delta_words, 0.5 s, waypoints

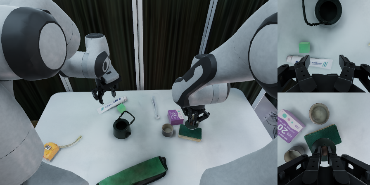R 225 666 523, 2 100 -5, 80 -5 -60, 12. L -175 629 647, 0 100 0, -75 0 -66, 62. Camera 781, -2 68 73, 100 3 0

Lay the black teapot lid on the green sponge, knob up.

R right 8 down 42 away 3 tipaway 3 ccw 1 tipleft 1 close 12 L right 50 down 50 away 49 cw 1 close 1
